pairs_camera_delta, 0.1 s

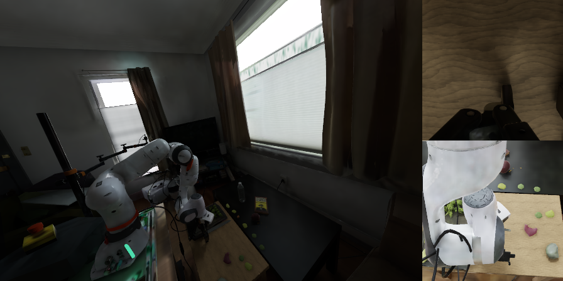R -38 691 837, 17 96 21, -38 -13 92, 37. Camera 885, -18 -96 -22

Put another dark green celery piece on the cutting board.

position x=+3 y=-7 z=+3 rotation rx=+0.6 ry=+0.1 rz=-0.4 grip=-1
